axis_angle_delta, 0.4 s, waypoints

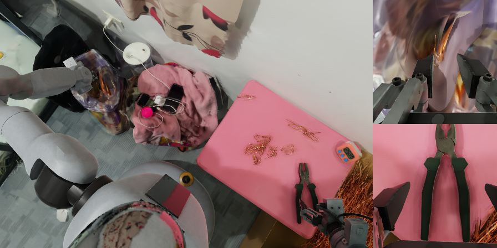R 328 -381 708, 38 28 -88, 60 -80 0, 86. L 247 637 372, 16 31 -94, 92 -40 3, 30. Camera 154 7 1669, 14 10 -98, 58 -81 0

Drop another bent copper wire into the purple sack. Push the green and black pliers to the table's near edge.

right position: 0.0 0.0 -0.4; rotation: -0.45 0.89 0.06 0.6; gripper: 8.6
left position: 2.0 -8.3 9.9; rotation: -0.60 -0.60 -0.53 6.3; gripper: 3.0
